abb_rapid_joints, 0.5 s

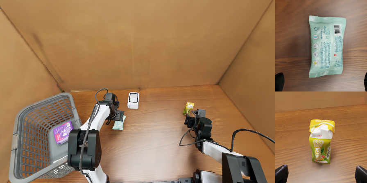R joints -11 77 19 33 1 1, 360 -326 134, 90 -20 -39, -21 -98 1, 80. L joints -5 103 78 -49 1 2, 390 208 114, 27 -4 -96, -13 -99 0, 91. Camera -40 59 851, 67 -2 -74, -5 -100 -2
T_ROB_R: MoveAbsJ [-11.3,76.8,19.4,32.8,1.2,1.3], vmax, fine, tool0;
T_ROB_R: g_MoveTo 79.6;
T_ROB_L: MoveAbsJ [-5.0,103.1,77.5,-48.9,0.6,1.8], vmax, fine, tool0;
T_ROB_L: g_MoveTo 91.2;

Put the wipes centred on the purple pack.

T_ROB_R: g_MoveTo 80.0;
T_ROB_L: MoveAbsJ [-5.7,103.7,74.3,-45.6,0.8,2.5], vmax, fine, tool0;
T_ROB_L: g_MoveTo 92.2;
